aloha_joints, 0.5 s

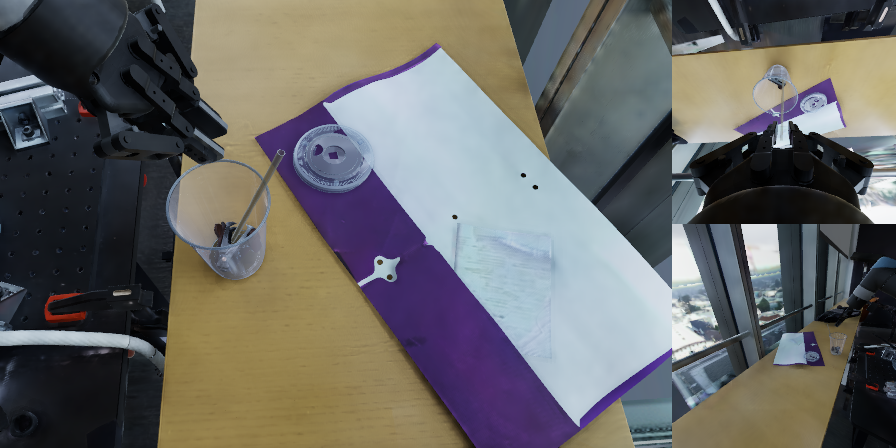R joints -207 -75 149 -192 -79 160, 458 -33 202, 50 -5 -86, 8 100 0, 18. Camera 543 -304 555, 4 46 -89, 100 -7 2
[-3.618, -1.315, 2.596, -3.348, -1.380, 2.798, 0.22]

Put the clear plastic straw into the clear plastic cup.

[-3.631, -1.394, 2.614, -3.281, -1.373, 2.787, 0.21]
